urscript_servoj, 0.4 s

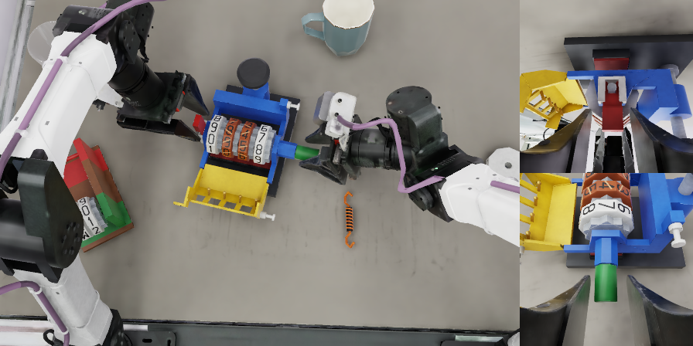R joints 30 98 45 25 -43 -22, 312 -3 88, 22 92 -34, 97 -23 1, 39. L joints -8 112 95 -74 15 -84, 349 178 112, -7 -25 -96, 97 -23 -1, 42. Camera 14 6 891, 31 8 -95, 3 -100 -7
servoj([0.5202, 1.7092, 0.7845, 0.4394, -0.7482, -0.3809]) # right
rq_move(146) # right
servoj([-0.1330, 1.9562, 1.6514, -1.2920, 0.2657, -1.4740]) # left
rq_move(140) # left

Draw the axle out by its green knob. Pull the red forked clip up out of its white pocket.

servoj([0.5228, 1.7144, 0.7827, 0.4415, -0.7380, -0.3710]) # right
rq_move(144) # right
servoj([-0.1332, 1.9407, 1.6356, -1.2759, 0.2664, -1.4752]) # left
